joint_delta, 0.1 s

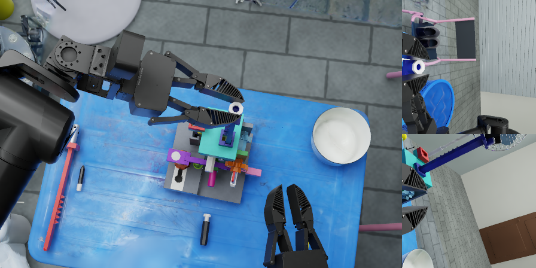R joints 0 -44 83 -95 -20 -56 -63, 262 -136 200, 99 12 -12, 8 -94 -34, 21. L joints -20 26 -28 -104 15 19 -73, 369 -41 336, -18 -95 -26, -98 19 0, 20. Camera 172 0 1089, 21 0 -98, 1 -100 0

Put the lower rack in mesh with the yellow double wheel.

R500500500500500500500501 L504499497512496487499480
